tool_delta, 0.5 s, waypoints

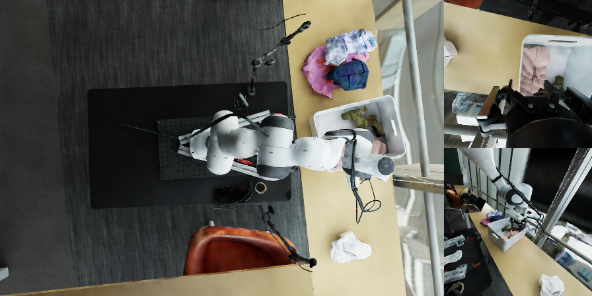R 612 1795 -36, 1 100 2, -27 -1 96, 84. Camera 2008, 1 100 2, 100 -1 0

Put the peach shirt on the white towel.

R479588557501502499501
